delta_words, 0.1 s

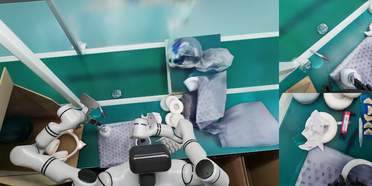R -6 1208 153, 0 100 0, 46 0 -89, 10. L -255 1070 224, 10 98 14, 82 0 -57, 60. Camera 1272, -1 94 34, 100 1 0

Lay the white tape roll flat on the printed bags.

R left 19 down 7 cw 1 close 10 L right 0
